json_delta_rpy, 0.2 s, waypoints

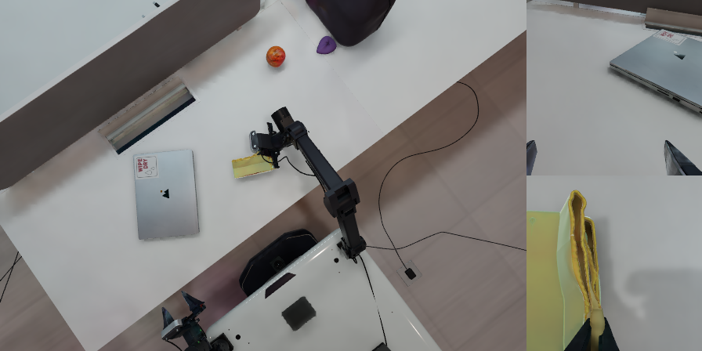R 487 -243 52, 17 63 -75, 85 -48 -22, 9. L 241 307 106, 97 3 -25, 7 -99 13, 88. Camera 355 -143 1142, 5 -5 -100, -60 -80 1

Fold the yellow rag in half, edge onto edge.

{"right": {"position": {"x": 1.7, "y": -1.3, "z": -0.3}, "rotation": {"roll": 0.1, "pitch": 0.0, "yaw": -0.1}, "grip": 0.26}, "left": {"position": {"x": 0.0, "y": 0.0, "z": 0.1}}}
